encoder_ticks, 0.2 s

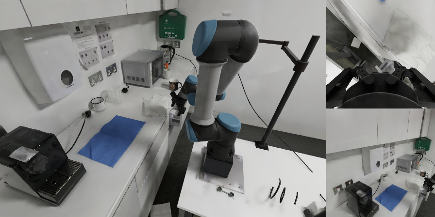R joints -246 -87 148 -163 -72 -112, 336 -239 41, 36 -5 -93, 68 -67 30, 85. Camera 112 657 707, 27 -77 -58, -94 -33 0
-751,1059,3736,193,1228,776,85

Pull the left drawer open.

-780,1080,3761,146,1238,686,85
